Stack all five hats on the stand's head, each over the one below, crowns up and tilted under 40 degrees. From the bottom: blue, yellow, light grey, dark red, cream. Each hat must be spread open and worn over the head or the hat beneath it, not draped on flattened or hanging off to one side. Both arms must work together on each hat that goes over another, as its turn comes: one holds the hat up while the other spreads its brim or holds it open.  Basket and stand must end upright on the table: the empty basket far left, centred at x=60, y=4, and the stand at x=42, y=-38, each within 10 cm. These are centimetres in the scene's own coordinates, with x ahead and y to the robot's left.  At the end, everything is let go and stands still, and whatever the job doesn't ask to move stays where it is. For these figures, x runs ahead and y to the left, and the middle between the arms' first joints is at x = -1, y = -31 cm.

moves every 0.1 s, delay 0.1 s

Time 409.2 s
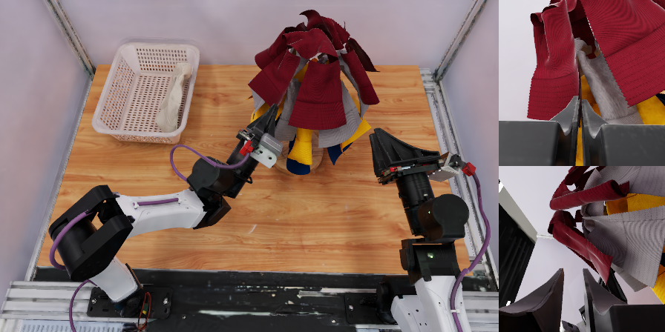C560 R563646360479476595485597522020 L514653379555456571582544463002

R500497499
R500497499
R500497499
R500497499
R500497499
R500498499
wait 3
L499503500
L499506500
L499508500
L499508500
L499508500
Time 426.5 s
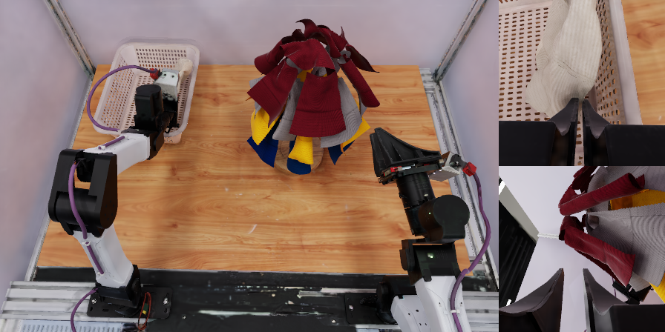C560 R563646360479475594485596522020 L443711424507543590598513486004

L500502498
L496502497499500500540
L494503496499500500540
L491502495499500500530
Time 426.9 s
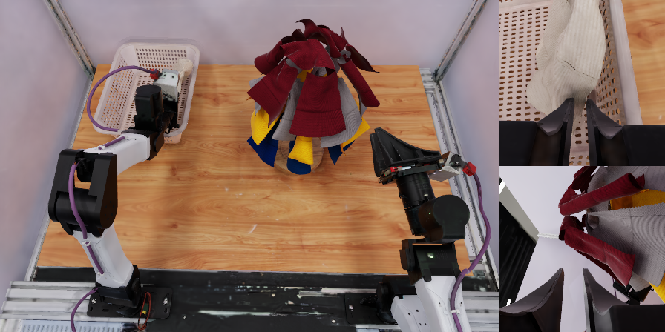C560 R563646360479475594485596522020 L442711424507543590598513486042

L490501495
L492502493
L493502492
L495502493498502500500
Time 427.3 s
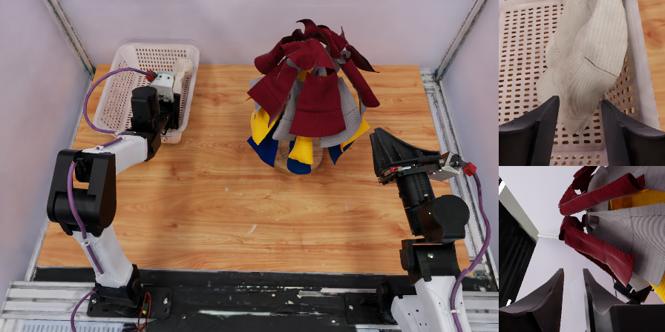C560 R563646360479475594485596522020 L439711424505542590598513488043

L498502493498503500500
L500498496498503500500
L501498496
L501498496
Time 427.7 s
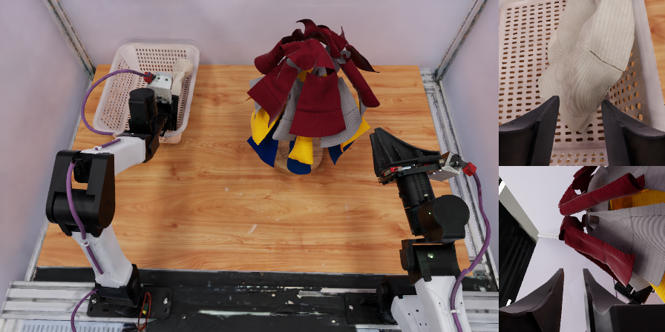C560 R563646360479475594485596522020 L438712423505543590598514488043

L501498496
L501498496
L501499497
L501498498
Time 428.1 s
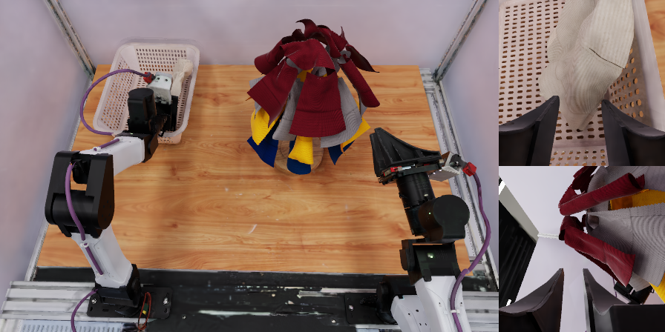C560 R563646360479475594485596522020 L438712422506545589598514486043

L502498500
L502497500
L502497501
L501497501
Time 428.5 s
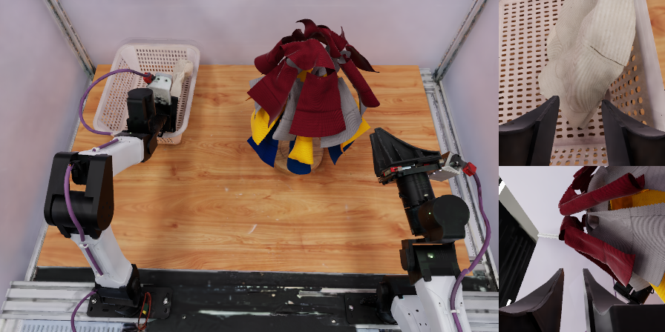C560 R563646360479475594485596522020 L438713422507546589598514485043

L501497502
L501497502
L501497502
L501497502
L504493499500501501511
L507489497499502503511
L510485498496504506508
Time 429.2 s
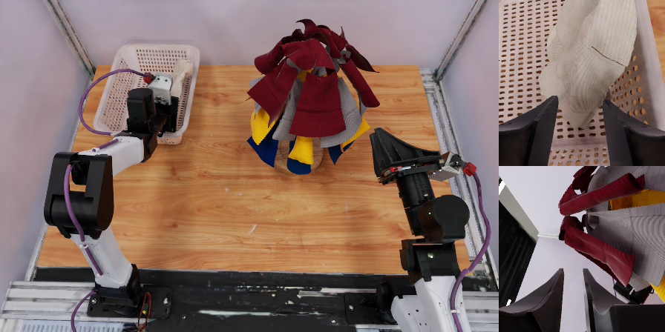C560 R563646360479475594485596522020 L438712421507546589598514485049

L511482500494506509500
L514480505492508512500
L514480506491509514500
L509489503492507511500
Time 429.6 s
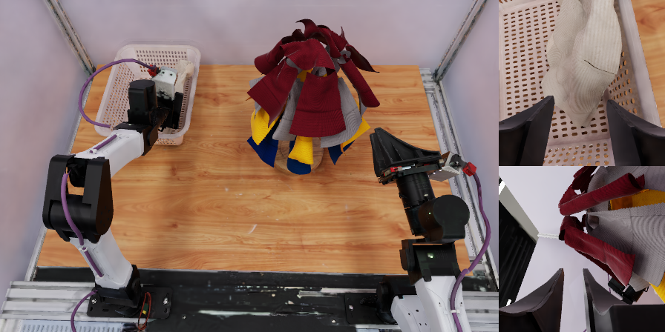C560 R563646360479475594485596522020 L441707422509550586596519479053

L504499500493504508500
L500510497493501506500
L500510498495500504500
L500506502497500503500
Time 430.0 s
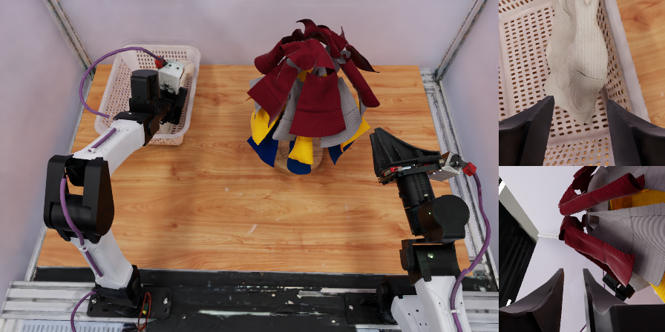C560 R563646360479475594485596522020 L442704421510555583594523473053

L501503504
L501502504
L501504504
L500506502
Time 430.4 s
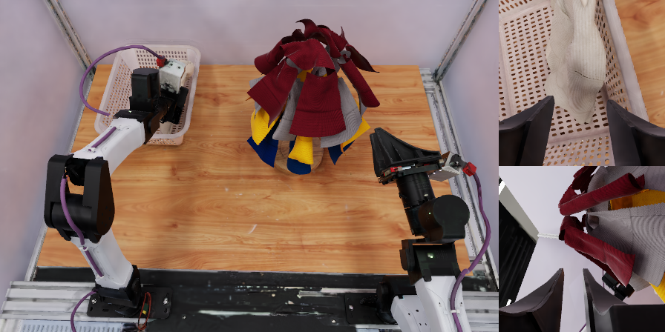C560 R563646360479475594485596522020 L443703422510555583593524472053

L499506500
L499502500
hold
hold
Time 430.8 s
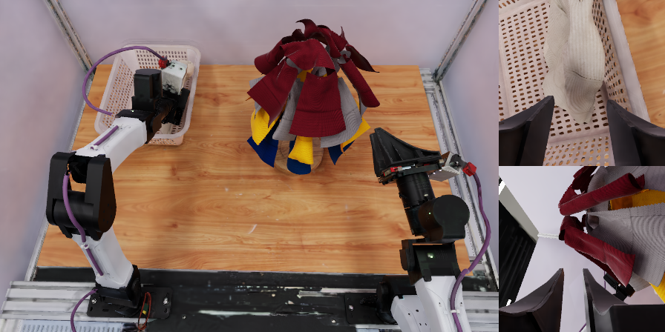C560 R563646360479475594485596522020 L443705422509557582593525472053

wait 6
L502502505
L504505509
L504508514
L504512516
L503512516
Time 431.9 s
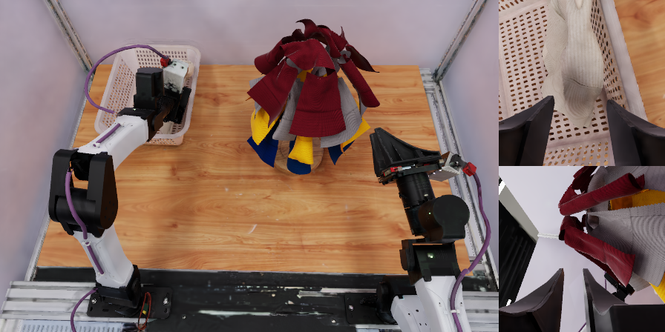C560 R563646360479475594485596522020 L444706424510557582593525472053

L502509515
L501505514
L501502511
L501502510
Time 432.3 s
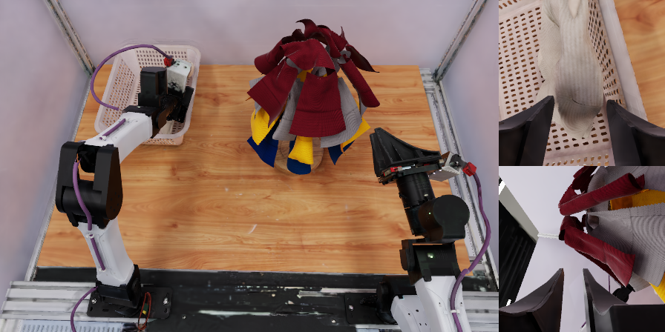C560 R563646360479475594485596522020 L444710428510558581593524472053

L501503510
L501505511
L501506512
L500504509
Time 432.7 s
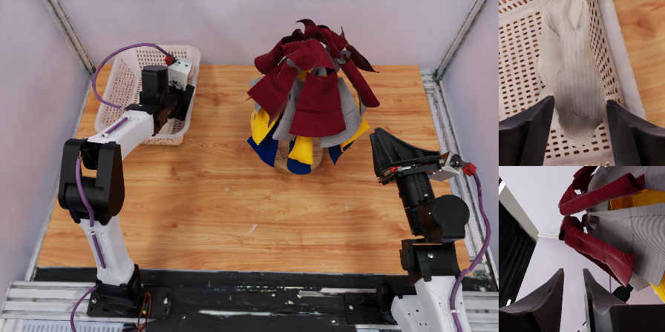C560 R563646360479475594485596522020 L445711430510557581593525472053

L500502506
L500500504
L499499504
L499499504
L499499504
L499500503
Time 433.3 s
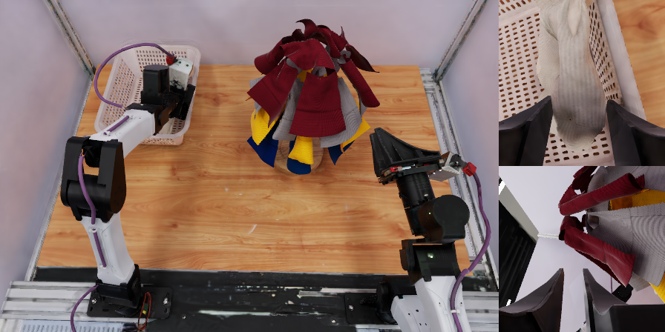C560 R563646360479475594485596522020 L445711431510557581593525472053

L499501502
L499502501
hold
hold
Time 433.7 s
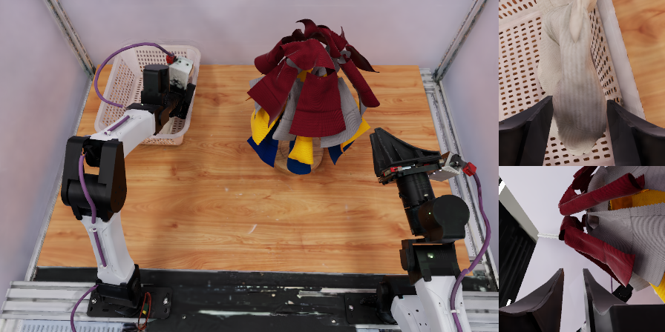C560 R563646360479475594485596522020 L445711432510556582593525472053

hold
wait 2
L500500499500500500460
L500500499500500500460
L500501499500500500462
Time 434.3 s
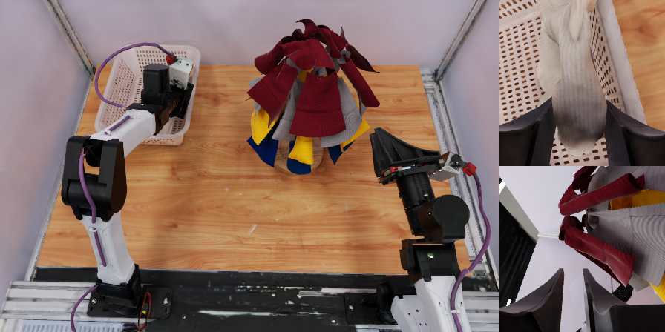C560 R563646360479475594485596522020 L444711432509556583593525473033

L500502498499500500473
L500502498499500500473
L500502498499500500473
L500502498
L500502498
L500502498
L500502498
L500502498
L500502498
L500502498
L500502498
L500502498
L500502498
L500501499
L500502498
L500502498
L498494498
L497487499
L497476498
L497466498
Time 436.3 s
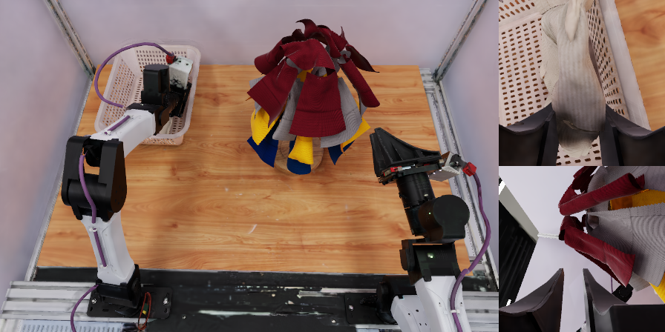C560 R563646360479475594485596522020 L444711432509557582593525473033

L497452498
L497439499
L497426501505500499490
L496418501508500498490
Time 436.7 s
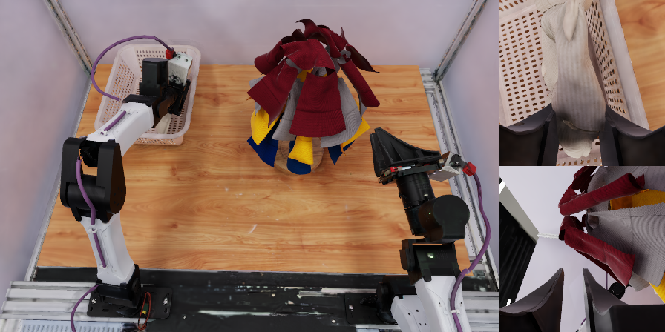C560 R563646360479475594485596522020 L444705430508562578593524471032

L496415499509499496490
L495417494509497494490
L494418489509495491490
L494418485509494488490
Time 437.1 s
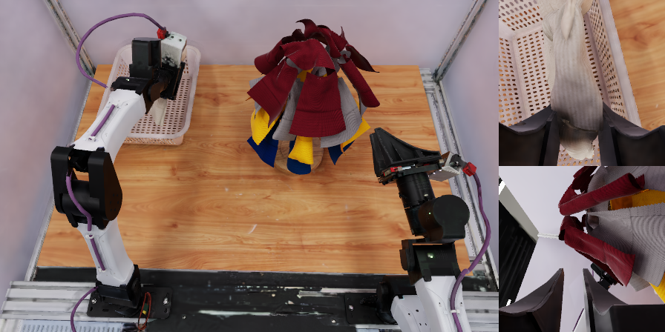C560 R563646360479475594485596522020 L444687429508559580594522474031

L495434489509495490490
L496450494508497493490
L498466499507499496490
L498475501506500498490
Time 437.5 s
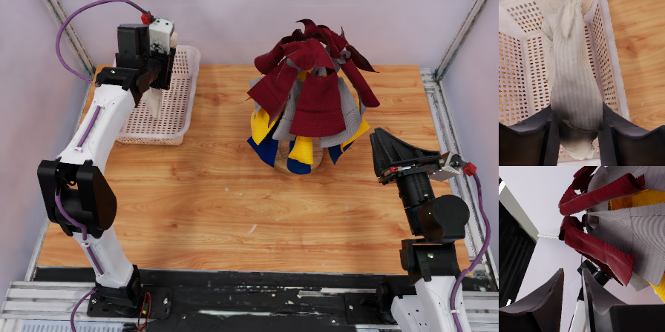C560 R563646360479475594485596522020 L443677425508557582596517479031

L498475503507500498490
L498473505508500498490
L498473505508500498490
L499475505507500499490
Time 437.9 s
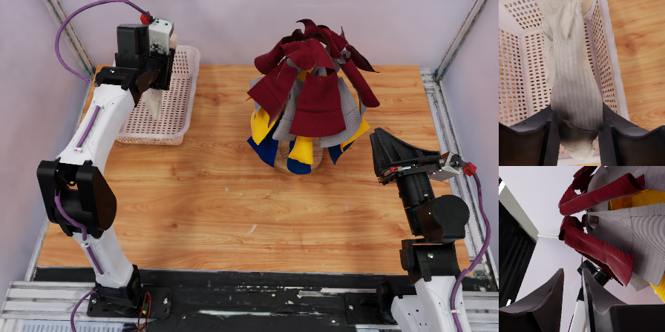C560 R563646360479475594485596522020 L443676425509557582597515479031

L500480503506501499490
L501488502504501500490
L501497502
L500502502
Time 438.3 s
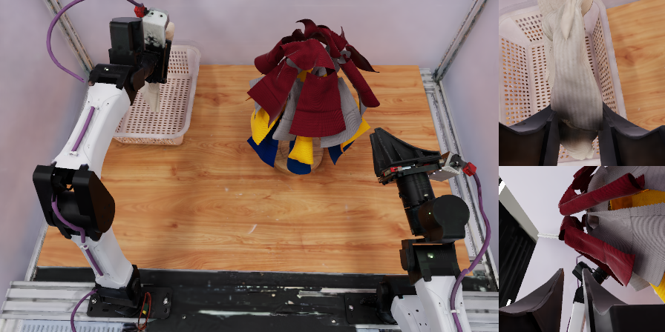C560 R563646360479475594485596522020 L443670426510551585597515480031

L500505501
L500505501
L500505501
L500505501
L500505501
L500505501
L500505501
L500505501
R490484495499494499506 L500492491500499492490
R480468490497488497506 L501479480500498484490
R471452485496483496505 L501466471501497477490
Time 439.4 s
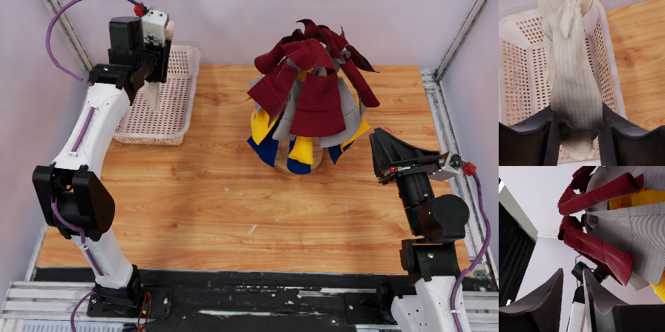C560 R562644360477477594486597520025 L443669426511551585597513480031

R466443481497480495500 L501455461501496472490
R463450481494478494500 L504452456501497470490
R463461484491478494500 L507458455499498469490
R461468489490477493500 L509467456497499469490
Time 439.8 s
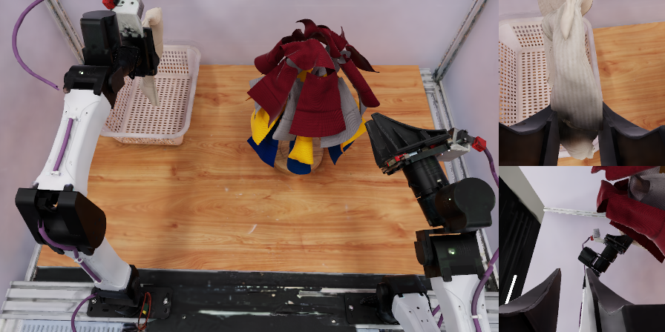C560 R554625354461476589485597520025 L442654418518542589598493483031

R458473491491477492500 L509474457494499468490
R455481497492476492500 L509477459493499469490
R453487502493476492500 L508477460493499469490
R464494503495482494500 L508485468494500476490
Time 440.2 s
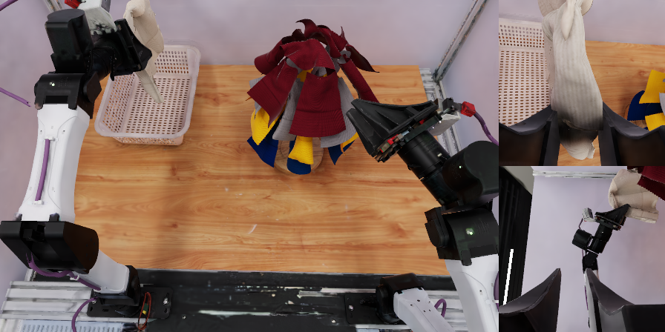C560 R540614352438486577488599509025 L442639407527532591593465485031

R463495505497482494500 L509486468493501476490
R462492503499481495500 L510488468493501476490
R465488501501483496500 L509493471492502479490
R463483500503481496500 L509494467491503478490
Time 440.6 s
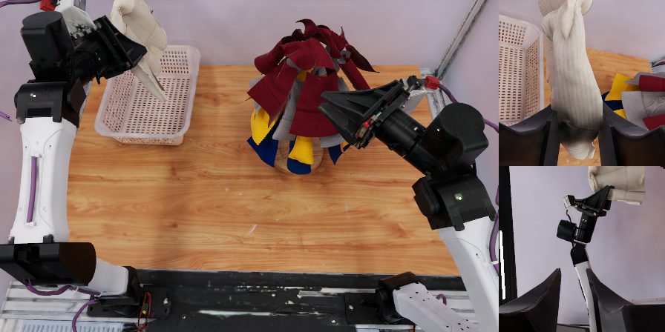C560 R530615356426493567491600501025 L443632400532527591585450485031

R461485503502480496500 L510494464489505478490
R466484500503482497500 L509499468489505480490
R464483499503481497500 L511499465488506479490
R462485499502479496500 L513499462487508478490
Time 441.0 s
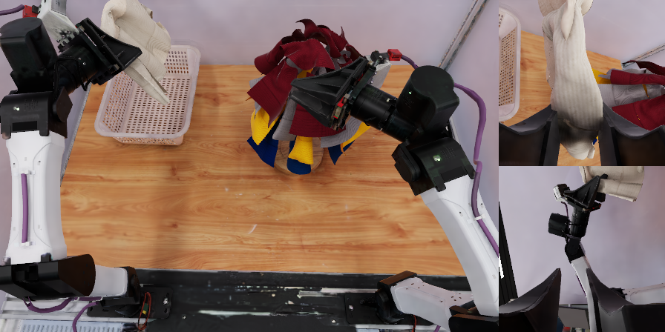C560 R518613360415497553495600497025 L444626392538523590575436485031

R466485498503481497500 L513502466487508480490
R463487500502480496500 L513502463486508479490
R462491500500479496500 L514502462486509478490
R467488498501481497500 L512505467486508480490
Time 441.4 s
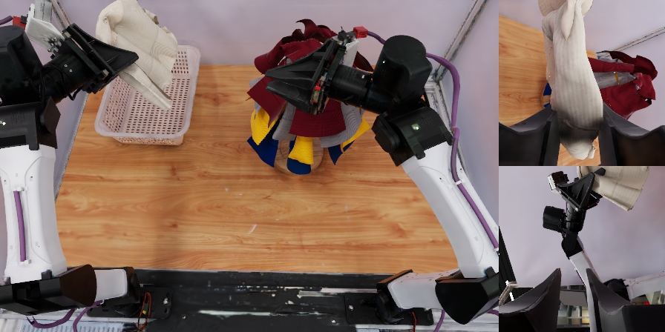C560 R506609363406500535499600496025 L446621381547520586561423484031

R478493496501487498500 L513501463486509477490
R492499492500493498500 L514498459485511475490
R499497490501496499500 L514496454484512472490
R500494491503497500500 L515493451484512471490
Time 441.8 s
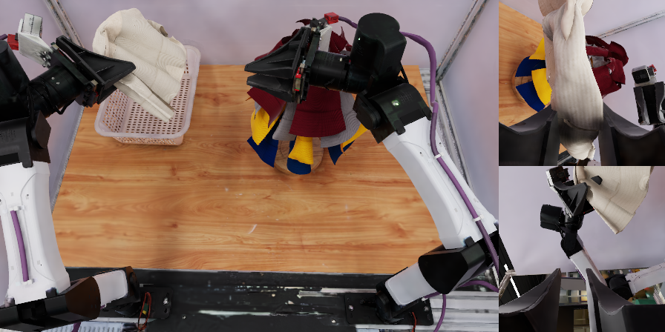C560 R500609364404503526501600495025 L448617371555515582545412486031

R500492492503497500500 L514497464486511477490
R500492493503498500500 L514497468486511478490
R500493494503498500500 L511497474487510480490
R499497496 L508500476486509480490
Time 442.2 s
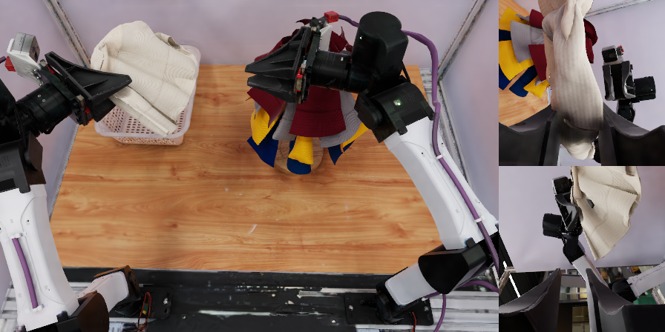C560 R500607362403501525501600497025 L451613360564509576527404489031

R499501499 L506502482488507484490
R499502500 L506501483490506486490
L505501486491506487490
L503503489490505488490
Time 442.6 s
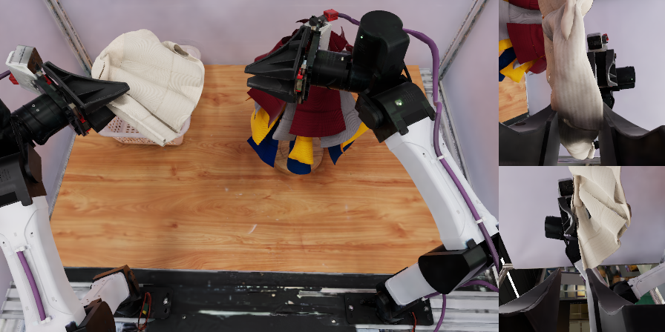C560 R500607362403502524501600498025 L453611353568505573516402492031

L502504491490505489490
L502504493490504490490
L501506494490504490490
L501506494490504490490
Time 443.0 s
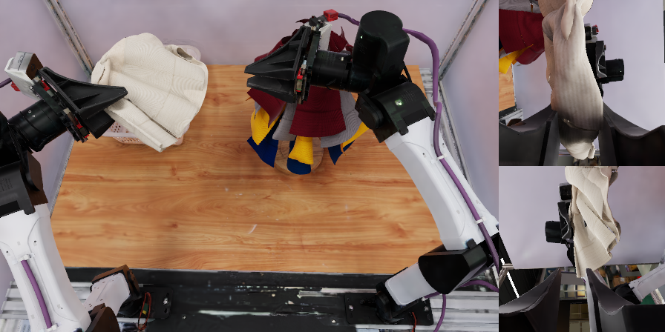C560 R500607362403502524501600498025 L454609350571502571509401493031

L501506494491503490490
L500507498491503491490
L499508501492502493490
L498508504492502494490
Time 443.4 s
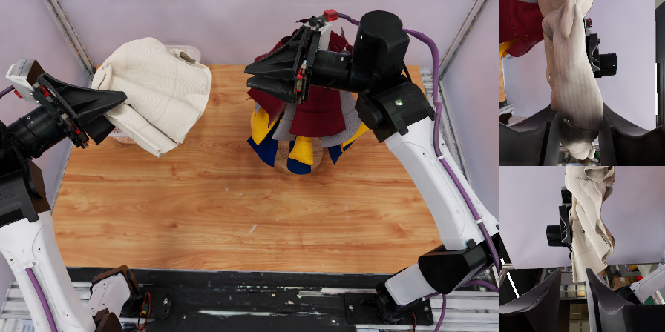C560 R500607362403502524501600498025 L455608347572500569505400494031

L497509505492501495490
L497511507491500495490
L496512508491500495490
L497511507492500496490
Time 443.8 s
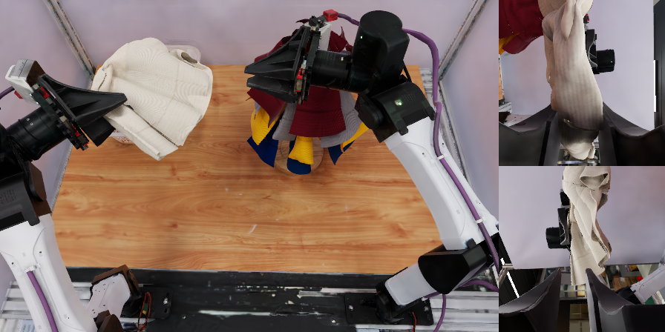C560 R500607362403502524501600498025 L455607346573499568504400494031

L497509506493500497490
L498505503496500498490
L500503501
hold
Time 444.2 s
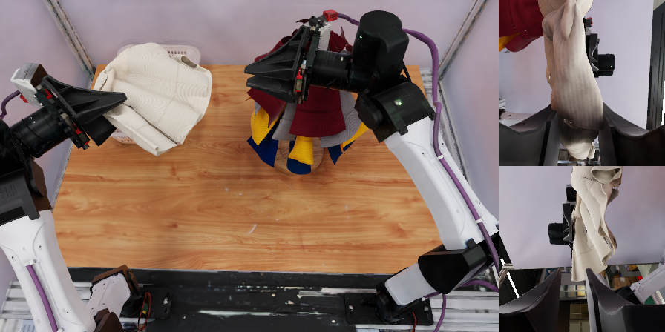C560 R500607362403502524501600498025 L454610348573501568501400501031

L501499498
L501498497
L501498498
L501498498
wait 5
L501499499500500500506
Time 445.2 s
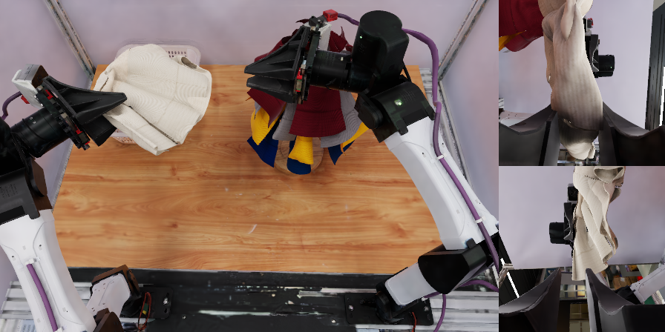C560 R500607362403502524501600498025 L454610348573501568500400501031

hold
hold
hold
hold
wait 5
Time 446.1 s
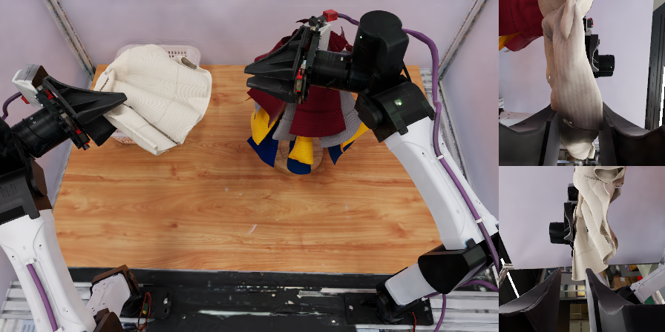C560 R500607362403502524501600498025 L454610348573501568500400502031

hold
hold
R493501507500498500523 L499494496501500500490
R485503513500495500523 L499488492
R486504513500495500516 L500489492
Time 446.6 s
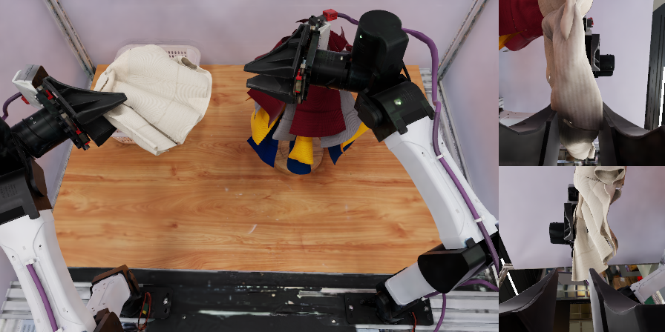C560 R499607363403502523501600498047 L454609347573501568500400501031

R484506513499494500500 L500489491
R487505509500494500500 L501492490
R487498506501493501500 L499493492
R491497503502494501500 L499495494
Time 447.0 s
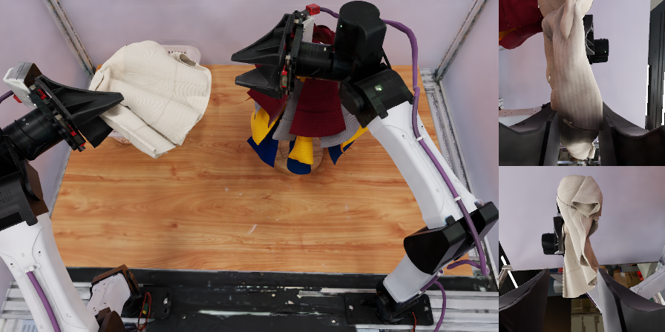C560 R494610369402503518502600496048 L455605344573500569501400499031

R493499502501495501500 L499497496
R494500502501496501500 L498498497
R494499502501496501500 L498498498
R493499503501496501500 L498497498
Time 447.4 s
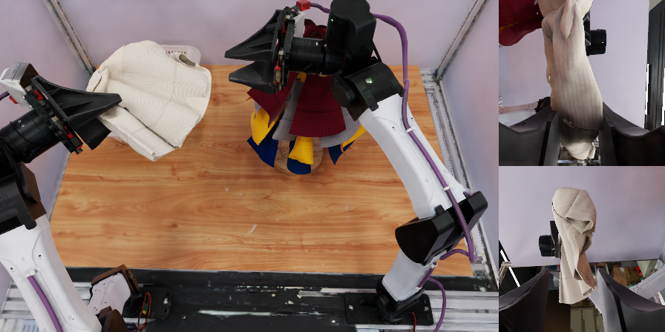C560 R491610370401502515502600497048 L455603342573500569501400499031

R493499503500495501500 L498497498
R493500503500495500500 L497497499
R494499502500496500500 L497498500
R497500500 L497500501
